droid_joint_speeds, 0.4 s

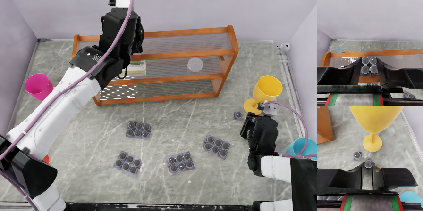R joints -1 89 16 43 10 6, 336 -341 24, 85 -20 -49, -23 -97 0, 23. L joints -32 107 109 -28 -32 -13, 489 105 317, 92 5 -38, 5 -100 -3, 50. Camera -4 -7 852, 44 1 -90, 2 -100 -1

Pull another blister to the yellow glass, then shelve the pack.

[0.00, 0.01, 0.00, 0.01, 0.00, 0.00, 0.81, 0.00, -0.01, -0.01, 0.01, 0.01, 0.00, 0.50]
